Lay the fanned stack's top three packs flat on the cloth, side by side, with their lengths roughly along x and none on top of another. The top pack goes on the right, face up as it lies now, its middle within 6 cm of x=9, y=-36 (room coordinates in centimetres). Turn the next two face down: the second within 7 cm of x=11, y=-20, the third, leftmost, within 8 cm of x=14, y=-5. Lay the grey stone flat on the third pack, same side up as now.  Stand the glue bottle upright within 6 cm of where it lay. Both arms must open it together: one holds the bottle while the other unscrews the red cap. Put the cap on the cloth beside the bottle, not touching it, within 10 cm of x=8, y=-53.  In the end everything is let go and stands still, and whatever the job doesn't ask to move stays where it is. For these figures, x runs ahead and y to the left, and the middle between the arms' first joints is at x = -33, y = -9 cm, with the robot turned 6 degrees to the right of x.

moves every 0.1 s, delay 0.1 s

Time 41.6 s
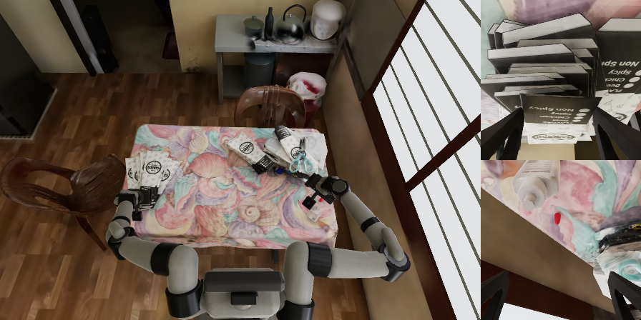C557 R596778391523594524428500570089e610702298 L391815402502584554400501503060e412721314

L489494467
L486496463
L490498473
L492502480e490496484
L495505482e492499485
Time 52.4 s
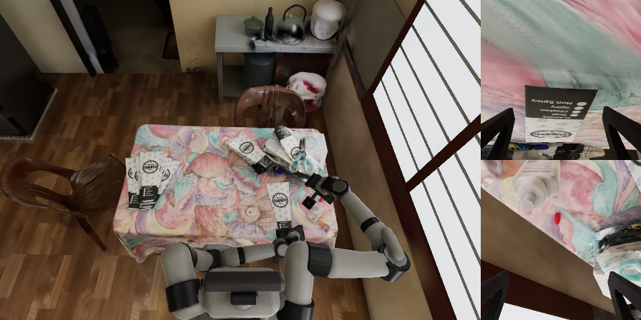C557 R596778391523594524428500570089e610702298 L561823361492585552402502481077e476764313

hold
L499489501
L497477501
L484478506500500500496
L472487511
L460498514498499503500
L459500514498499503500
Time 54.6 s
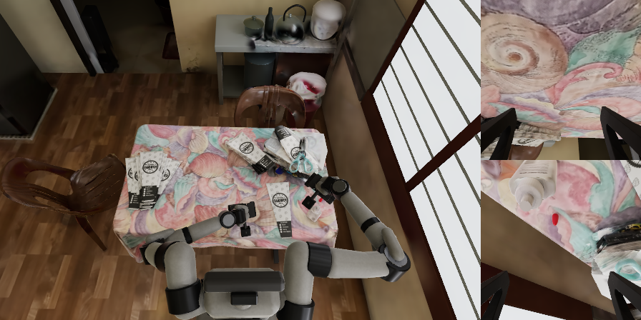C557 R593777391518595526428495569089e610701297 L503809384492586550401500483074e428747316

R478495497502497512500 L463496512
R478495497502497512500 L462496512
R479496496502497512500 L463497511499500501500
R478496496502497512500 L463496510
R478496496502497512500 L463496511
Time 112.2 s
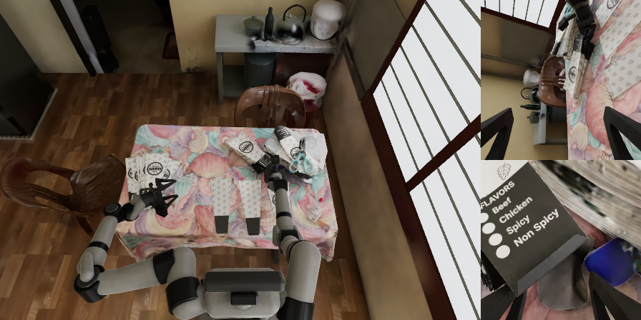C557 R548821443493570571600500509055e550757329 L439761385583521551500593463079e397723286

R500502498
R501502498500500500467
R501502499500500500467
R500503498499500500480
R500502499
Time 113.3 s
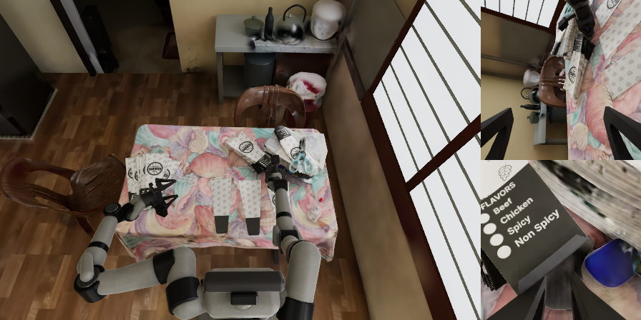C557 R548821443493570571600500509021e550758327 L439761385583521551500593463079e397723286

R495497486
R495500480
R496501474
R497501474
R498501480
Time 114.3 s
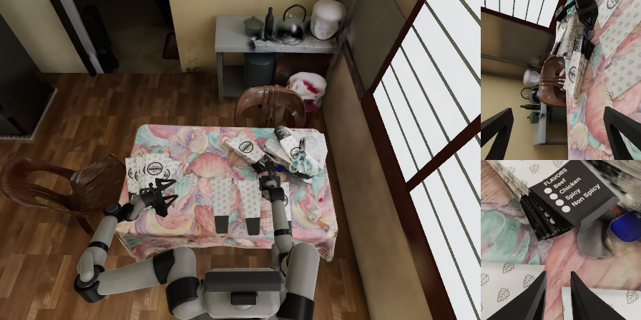C557 R539813428491569572599501511021e551771311 L439761385583521551500593463079e397723286

R504503497
R504502498
R503502498
R502501499
hold
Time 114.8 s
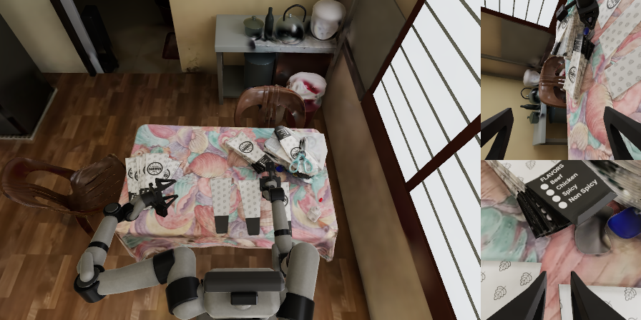C557 R540813427492570571599500510021e551771311 L439761385583521551500593463080e397723286

hold
hold
R508504507500503500534
R515508515500506500534
R517507521500508500521
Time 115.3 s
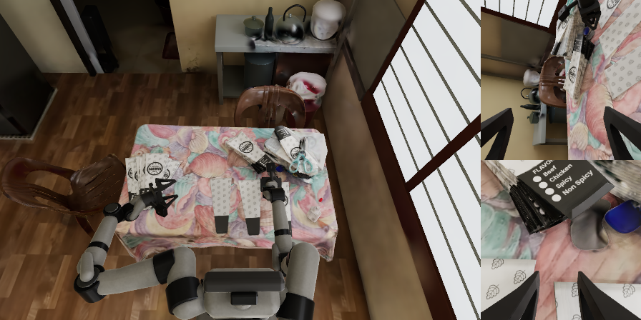C557 R545819427496572569600500505052e550770313 L439761385583521551500593463080e397723286

R510497524502506500500
R504491520503503500500
R504496516502502500500
R503501514e490491513
R503500514502502500500e489491512
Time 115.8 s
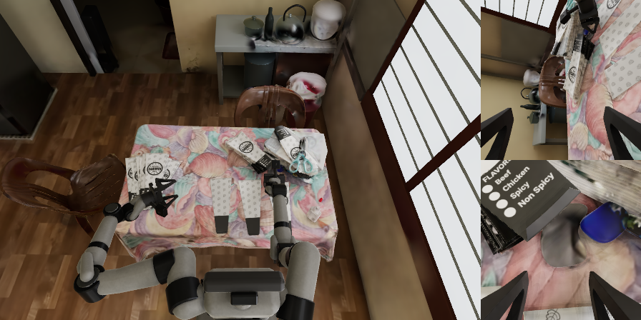C557 R550821434502573569600499497054e548766320 L439761385583521551500593463080e397723286

R495495512
R493495511
R495497510
R497498510
R497497510
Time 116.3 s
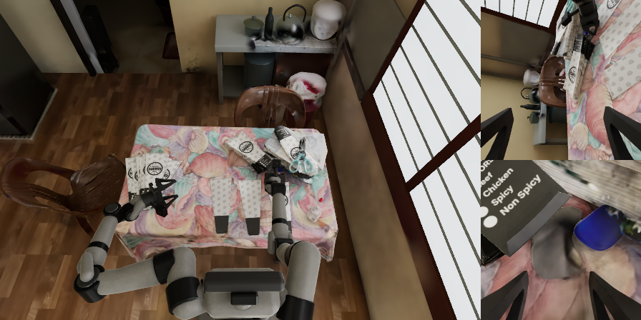C557 R550822437503572569600501496054e545763323 L439761385583521551500593463080e397723286

R496498509
R495499507
R496501504
R496499503
R496499503
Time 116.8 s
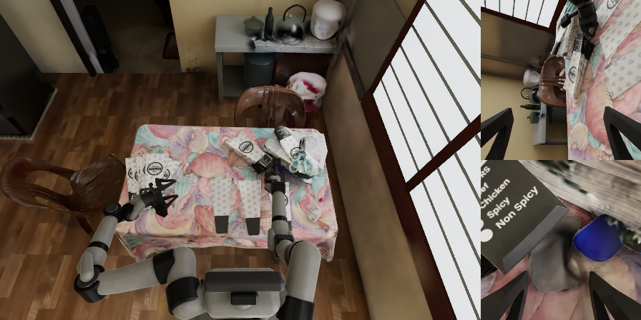C557 R550823439503571570600500496054e545761325 L439761385583521551500593463080e397723286

R496499502
R496499502
R496499502
R495499502
R496499502
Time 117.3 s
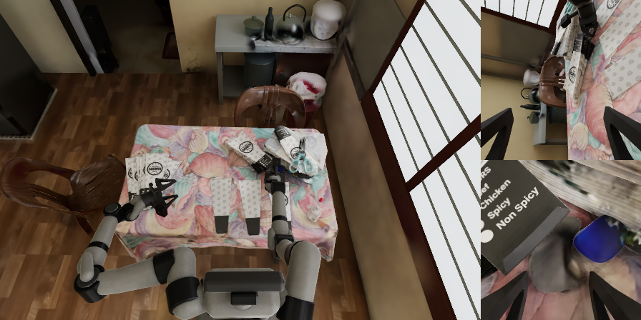C557 R550823439502571570600500496054e545761325 L439761385583521551500593463080e397723286

R497499501
R498499501
hold
hold
hold
hold
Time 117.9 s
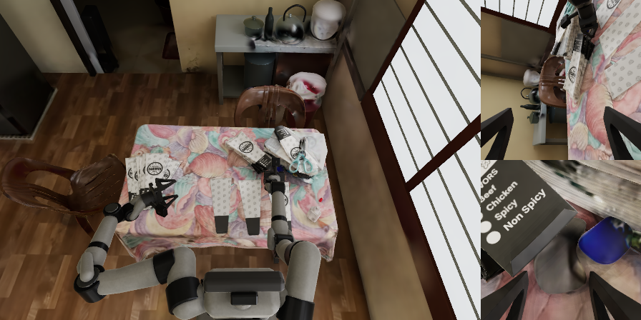C557 R549822439501571571600501497054e545760326 L439761385583521551500593463080e397723286

hold
R500499503
R499499505
R499501503499500500468
R500500501499500500468
R500499500500500500480
R499501499500500500486
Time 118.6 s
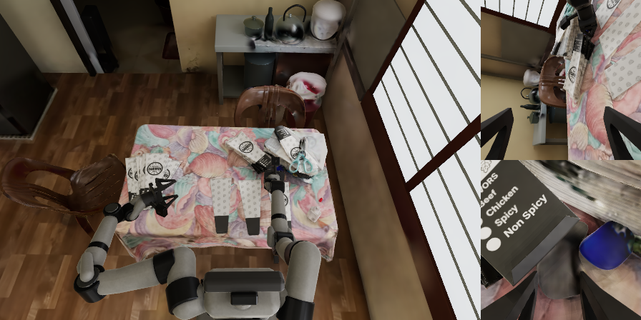C557 R549823440502571570600501497037e545760327 L439761385583521551500593463080e397723286

R499500500500500500486
R500501499499500500486
R498498497
R496496494
R493497487
R492499482
R491500477
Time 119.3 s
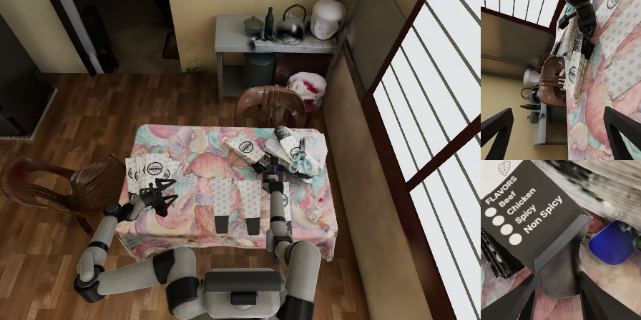C557 R545820437500570571600501498037e543764322 L439761385583521551500593463080e397723286

R493501476
R495502481e490515481
R491494479e487514480
R483485476
R485488485
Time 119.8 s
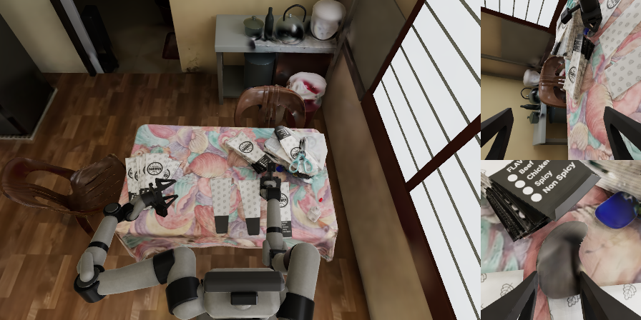C557 R540816427501571570600501498037e540771313 L439761385583521551500593463080e397723286

R497499493
R505503497
R504503497
R503502498
R504502498
R502502498
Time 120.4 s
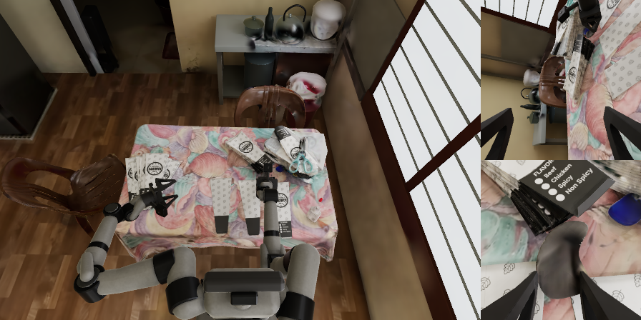C557 R538814426501571571600501498037e539772310 L439761385583521551500593463080e397723286

R502501499
hold
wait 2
R488500494500496500490
R476500488500492500490
R467501483500489500490
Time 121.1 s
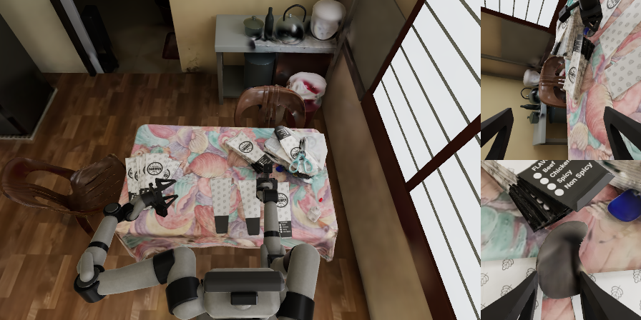C557 R535815424499571570600500501037e540773309 L439761385583521551500593463080e397723286

R468502483500489501490
R469502484500489501490
R468502484500488501490
R467500484500488501490
R469500484500489501490e501504489
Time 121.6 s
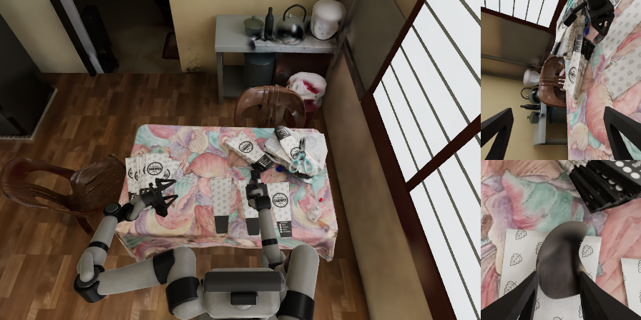C557 R520815416487571569598500519037e542776302 L439761385583521551500593463080e397723286

R468501484500489501490e501503490
R467501483500489501490
R468501484500488501490
R469501484499489500490
R468501485500489500490
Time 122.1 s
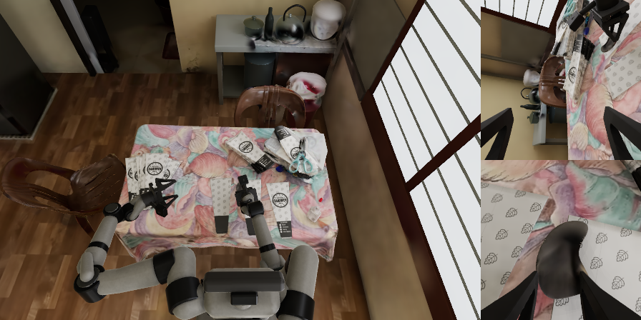C557 R505816408474571565593501536037e543777299 L439761385583521551500593463080e397723286

R467500486500490501490
R480499492500494501490
R482501494501495501490
R479503494501495501490
R476503493500494501490
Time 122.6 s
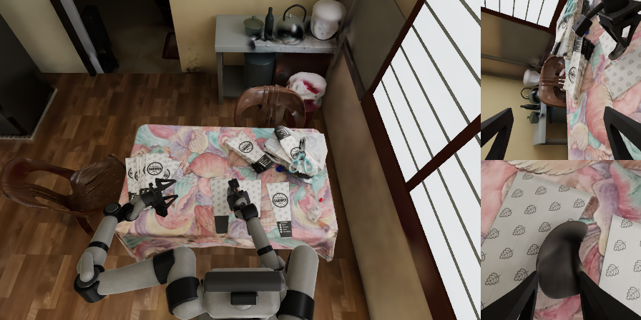C557 R495816403468571563589501545037e543777298 L439761385583521551500593463080e397723286

R485503495500496500490
R488500499
R486500500
R485501500
R489500501
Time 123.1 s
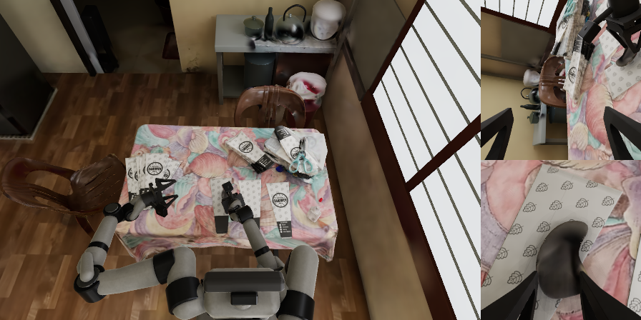C557 R489819401466572561588501548037e542777298 L439761385583521551500593463080e397723286

R491500501
R491500501
R490500500
R490500500
R492499500
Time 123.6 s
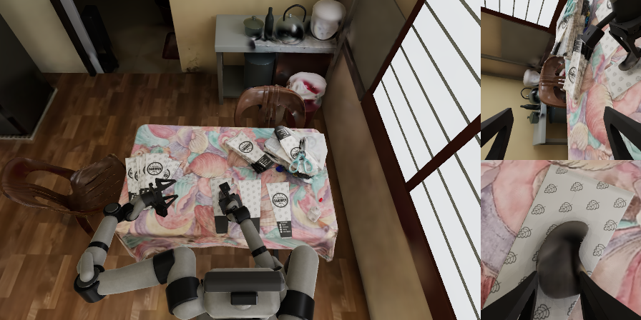C557 R486820401466572561588501548037e540777298 L439761385583521551500593463080e397723286

R495498501
R497497502
R497498502
R497498502
R497497502
R498497501
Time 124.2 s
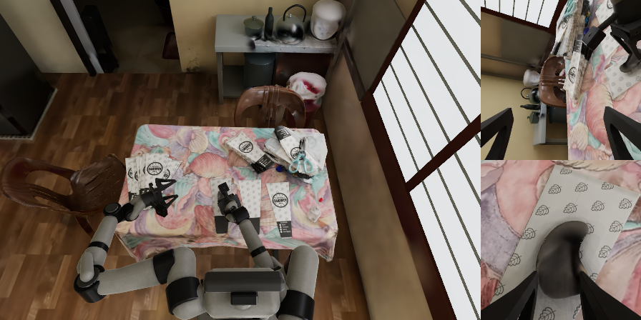C557 R485820401466572561588501548037e539777298 L439761385583521551500593463080e397723286

R498498500
hold
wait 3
R498503500
R496507500
R497509499
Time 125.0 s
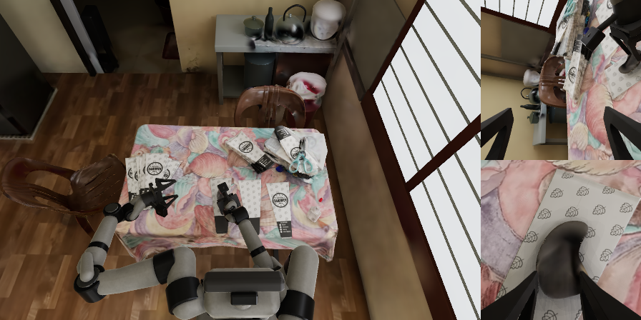C557 R484820401465571562587501549037e539777298 L439761385583521551500593463080e397723286

R499508499
R501504500500501500522
R501502500500501500522
R501501500499500500518
R501501500
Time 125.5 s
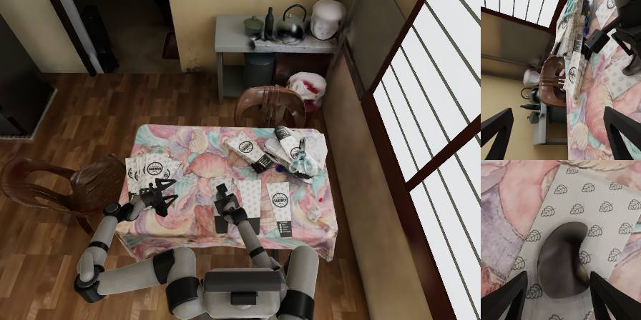C557 R483822401465571562587501548057e538777298 L439761385583521551500593463080e397723286

hold
R500502499
hold
R502495495
R505488491
R509476489
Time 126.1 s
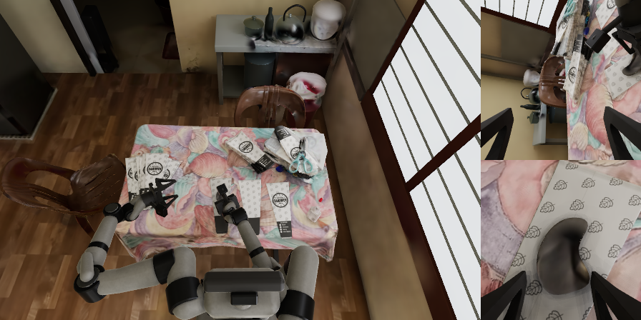C557 R485819400466571562588500548058e539777297 L439761385583521551500593463080e397723286

R511475484
R513471481
R515467481
R515464481
R516464481
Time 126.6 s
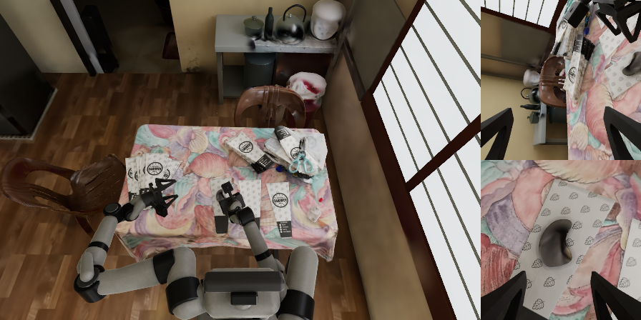C557 R491802393466571561588501548058e544778294 L439761385583521551500593463080e397723286

R510479488
R503495494
R499504497
R499503497
R499503497
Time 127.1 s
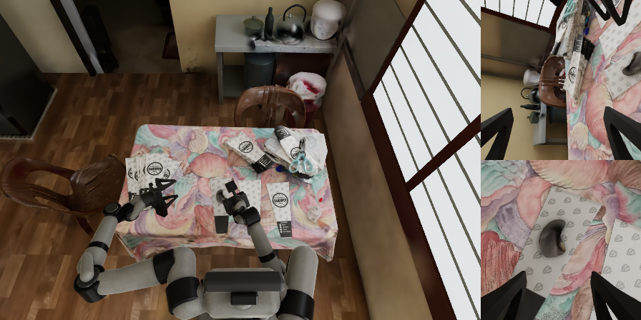C557 R494796390466571562588501548058e546779293 L439761385583521551500593463080e397723286

R499502498
R500502498
R500502499
hold
hold
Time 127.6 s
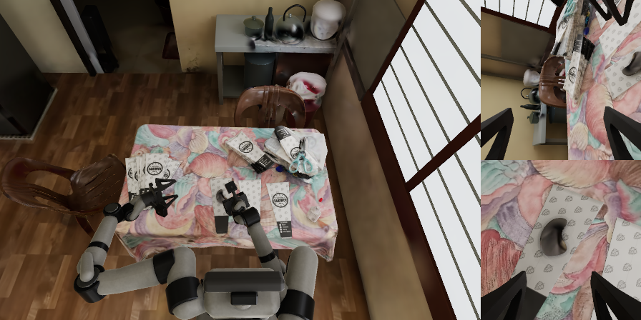C557 R494796390465571561588501548058e546779293 L439761385583521551500593463080e397723286

hold
hold
hold
hold
hold
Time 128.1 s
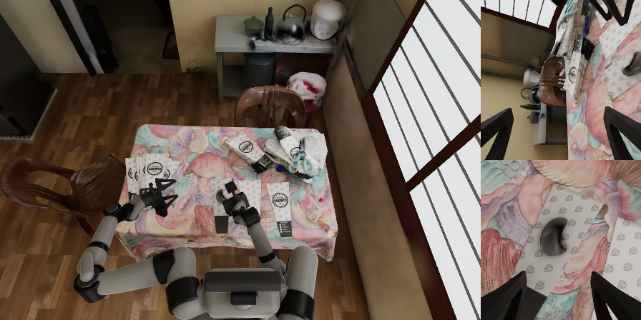C557 R494797390465571561587501548058e546779293 L439761385583521551500593463080e397723286

hold
hold
hold
hold
hold
